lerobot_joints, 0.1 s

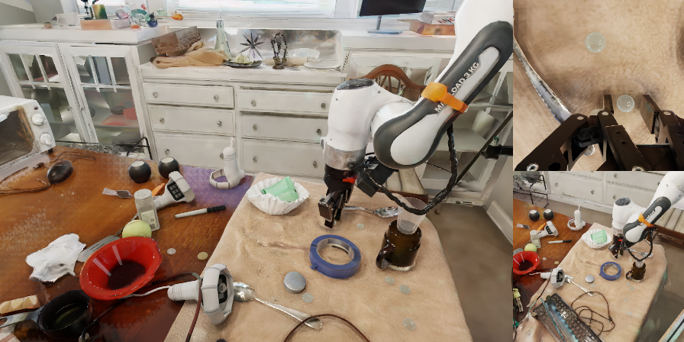R joints -45 32 34 -129 -39 151 29, 521 -70 15, 0 -1 -100, 18 98 -1, 31. Camera 383 528 511, 44 -73 -52, -85 -52 0
{"j1.pos": -45.5, "j2.pos": 31.5, "j3.pos": 34.0, "j4.pos": -128.9, "j5.pos": -39.0, "j6.pos": 151.0, "j7.pos": 29.1, "grip.pos": 36}

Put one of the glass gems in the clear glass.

{"j1.pos": -45.5, "j2.pos": 31.5, "j3.pos": 34.0, "j4.pos": -128.9, "j5.pos": -39.0, "j6.pos": 151.0, "j7.pos": 29.1, "grip.pos": 0}
